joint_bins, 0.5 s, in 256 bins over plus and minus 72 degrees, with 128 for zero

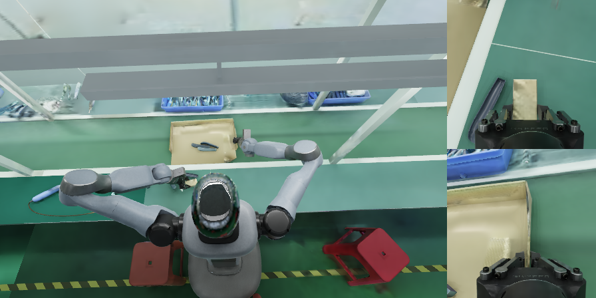R joints -152 -55 87 88 130 2 28, 639 -104 14, 62 24 -75, 11 -97 -22, 10. L joints 104 29 -42 -129 -61 27 13, 306 194 50, 13 -31 -94, -97 -23 -6, 40. Camera -116 -27 1304, 46 0 -89, -3 -100 -2

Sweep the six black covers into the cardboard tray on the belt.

130 127 125 128 130 129 127 0 140 139 122 144 124 117 130 0
